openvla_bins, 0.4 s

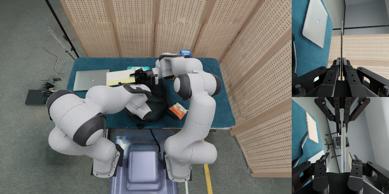R -102 -143 1128, -98 19 -8, -6 -65 -76, 40. L -180 -87 1076, -58 -60 55, -6 -64 -76, 5. Camera 1134, -1 -46 -89

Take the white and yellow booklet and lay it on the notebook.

128 128 128 128 128 128 121 128 128 128 128 128 128 0
